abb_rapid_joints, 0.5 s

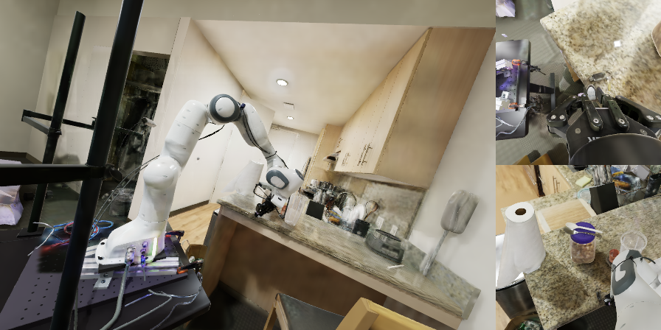R joints -26 10 3 -121 32 118 54, 519 -103 15, 5 50 -87, 99 -11 -1, 25. Camera -208 -668 344, 68 73 -8, 71 -63 30
MoveAbsJ [-26.1,10.5,3.3,-121.5,31.9,118.1,53.5], vmax, fine, tool0;
g_MoveTo 25.3;

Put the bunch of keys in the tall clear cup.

MoveAbsJ [-26.4,10.2,3.3,-120.9,31.6,117.3,53.9], vmax, fine, tool0;
g_MoveTo 39.0;
